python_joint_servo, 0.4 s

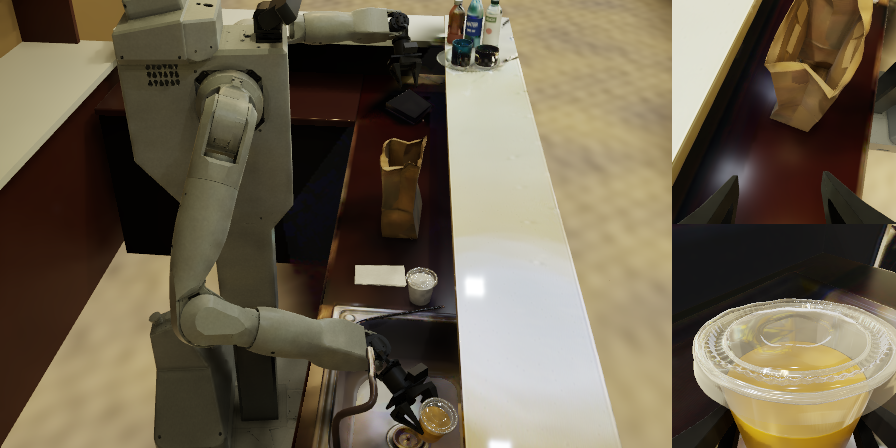R joints 19 -41 11 91 -55 16 -59, 431 -585 209, 54 -78 -32, -82 -57 1, 63. L joints 20 78 -19 -81 34 0 88, 524 522 547, 9 -70 -71, -99 -12 0, 50. Torso joints -199. Base. Head -6 57. Camera 151 -1655 1495, 5 82 -56, 100 -6 0
right.servo_j([0.330, -0.721, 0.191, 1.589, -0.959, 0.275, -1.032])
right.gripper.move(0.063)
left.servo_j([0.345, 1.370, -0.332, -1.412, 0.587, 0.008, 1.533])
left.gripper.move(0.050)
torso.move(-0.199)
base.move(0.000, 0.000, 0.000)
head.move(-0.105, 1.003)

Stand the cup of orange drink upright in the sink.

right.servo_j([0.211, -0.513, 0.068, 1.398, -0.815, 0.234, -1.030])
right.gripper.move(0.062)
base.move(0.000, 0.000, -0.001)
